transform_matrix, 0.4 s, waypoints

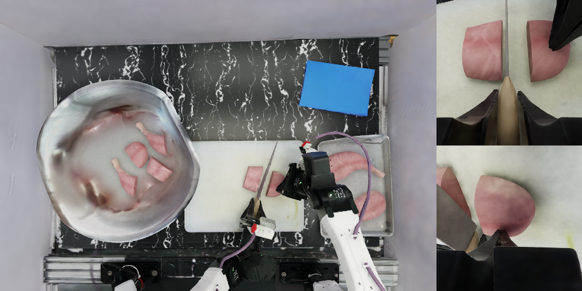R 306 -194 56, 5 29 -96, -30 -91 -29, 0. L 251 -117 46, 91 -26 -34, -28 -96 -2, 20. Camera 455 0 852, -2 1 -100, 0 -100 -1
right matrix: 0.954 -0.297 0.045 0.306 -0.297 -0.911 0.287 -0.194 -0.044 -0.287 -0.957 0.056; gripper: 0.000
left matrix: 0.316 -0.282 0.906 0.251 -0.113 -0.959 -0.259 -0.117 0.942 -0.021 -0.335 0.046; gripper: 0.020

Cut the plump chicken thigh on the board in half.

right matrix: 0.955 -0.288 0.068 0.311 -0.295 -0.913 0.282 -0.195 -0.019 -0.289 -0.957 0.061; gripper: 0.001
left matrix: 0.317 -0.281 0.906 0.236 -0.112 -0.959 -0.259 -0.118 0.942 -0.019 -0.336 0.079; gripper: 0.000
